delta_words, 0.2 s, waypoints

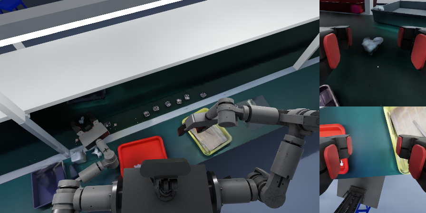R 164 1100 509, -21 96 16, 96 17 22, 106. L -610 1256 689, -64 28 72, 76 5 65, 106. Camera 1293, -2 85 53, 100 2 0

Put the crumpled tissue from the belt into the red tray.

R right 0 cw 1 close 1 L left 2 down 2 close 1
